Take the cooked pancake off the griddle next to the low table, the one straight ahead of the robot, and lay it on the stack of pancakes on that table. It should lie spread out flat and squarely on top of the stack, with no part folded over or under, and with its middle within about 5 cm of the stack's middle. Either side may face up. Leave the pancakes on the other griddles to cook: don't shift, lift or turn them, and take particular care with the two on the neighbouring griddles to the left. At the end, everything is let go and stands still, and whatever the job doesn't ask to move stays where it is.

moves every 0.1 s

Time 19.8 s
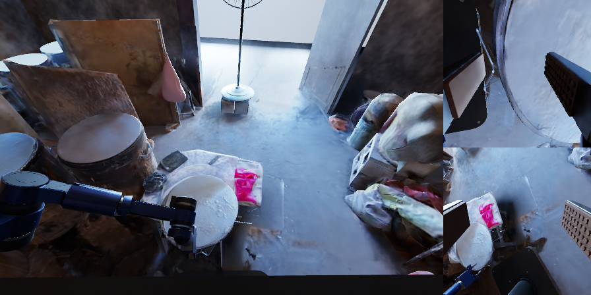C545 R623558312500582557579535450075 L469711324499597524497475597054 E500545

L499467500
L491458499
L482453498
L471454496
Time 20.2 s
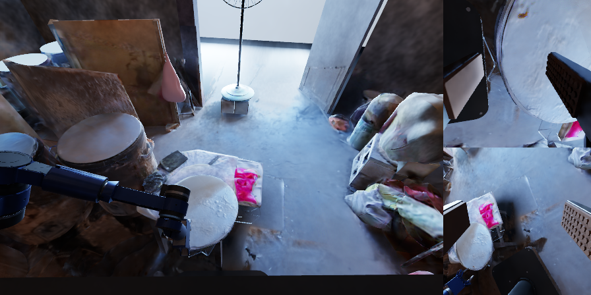C545 R623558312500582557579535450075 L464693322499597524497476597056 E500545

L462455494
L458457493
L457458493
L461464494
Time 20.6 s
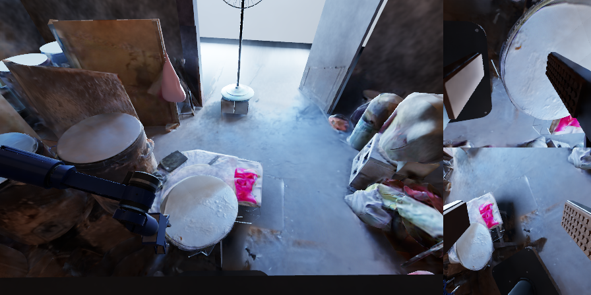C545 R623558312500582557579535450075 L447676319499597524497476597056 E500545

L465468495
L473475496
L478480497
L486487498
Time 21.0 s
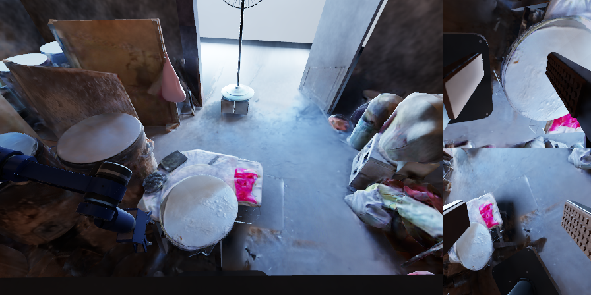C545 R623558312500582557579535450075 L436666317498597525496475597056 E500545

L491492499
L496496499
L499498500
L500500499
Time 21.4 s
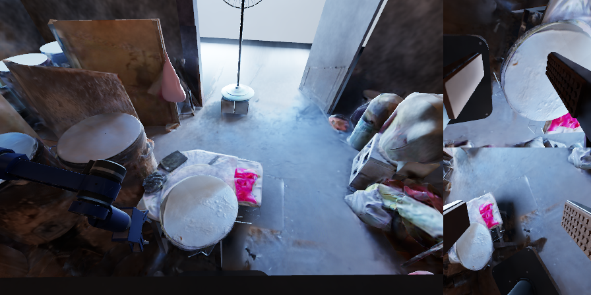C545 R623558312500582557579535450075 L435664317498597525496475597056 E500545

hold
hold
hold
hold
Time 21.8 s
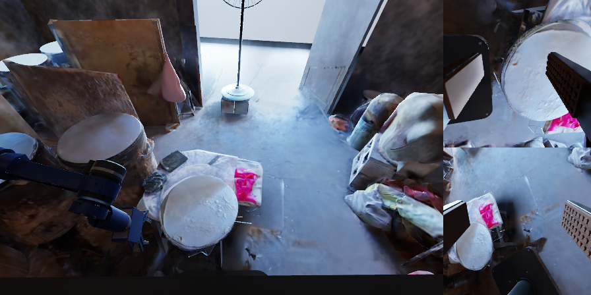C545 R623558312500582557579535450075 L435664317498597525496475597056 E500545

hold
hold
hold
hold
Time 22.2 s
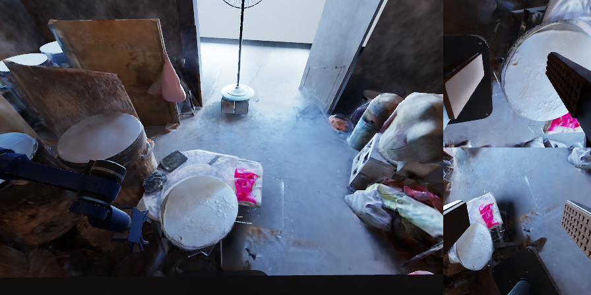C545 R623558312500582557579535450075 L435664317498597525496475597056 E500545

hold
hold
hold
hold
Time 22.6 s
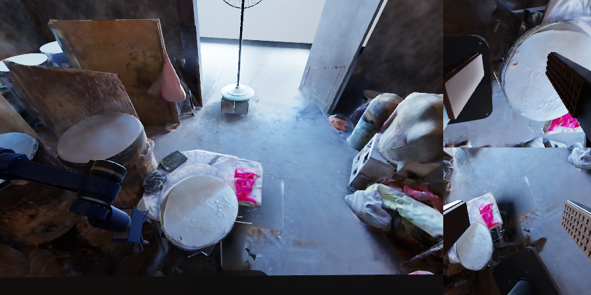C545 R623558312500582557579535450075 L435664317498597525496475597056 E500545

done
